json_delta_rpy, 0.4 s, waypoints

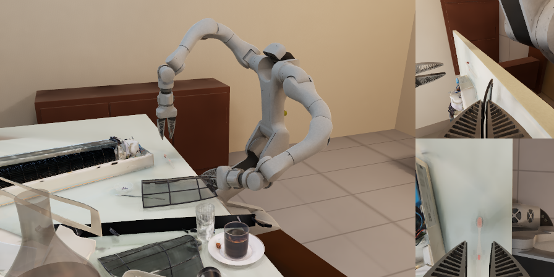R 516 -155 128, 0 -11 -99, -100 -2 0, 35. L 435 205 48, 36 -89 -29, 5 33 -94, 5. Camera 963 1684 803, -32 -88 -34, -94 34 0

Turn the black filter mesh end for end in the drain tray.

{"right": {"position": {"x": 0.0, "y": -0.2, "z": 0.0}, "grip": 0.30}, "left": {"position": {"x": 21.9, "y": -45.7, "z": 1.1}, "rotation": {"roll": -0.1, "pitch": 0.1, "yaw": 24.1}, "grip": 0.00}}
